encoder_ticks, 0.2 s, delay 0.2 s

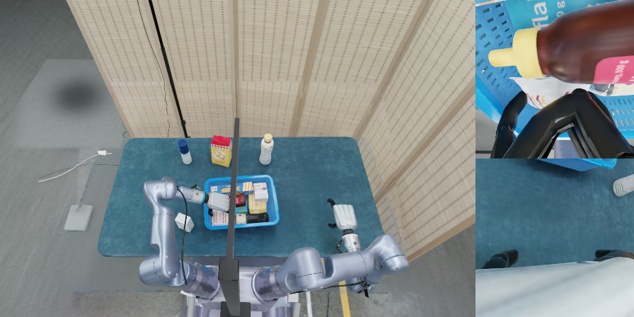R joints 13 -64 -13 -95 -83 98 -5, 309 -398 195, 42 43 -80, 88 4 48, 91, tips -17 76 135, -24 152 141, -29 79 91, -40 82 72, -55 80 61. L joints -82 -86 40 -57 106 76 -29, 334 93 83, -39 2 -92, 0 -100 -2, 74, tips 18 82 130, 34 143 140, 32 78 86, 43 81 68, 57 78 58. Camera -175 -21 1325, 56 3 -83, 3 -100 -1
2196,1319,1897,964,1109,3161,1991,91,-17,76,135,-24,152,141,-29,79,91,-40,82,72,-55,80,61,1118,1064,2505,1398,3255,2908,1716,74,18,82,130,34,143,140,32,78,86,43,81,68,57,78,58

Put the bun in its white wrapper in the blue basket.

2196,1319,1897,964,1109,3161,1991,96,-17,76,135,-24,151,141,-29,79,91,-40,82,72,-55,80,61,1075,1125,2514,1348,3267,2918,1696,82,18,83,130,34,143,140,32,78,86,43,81,68,57,78,58
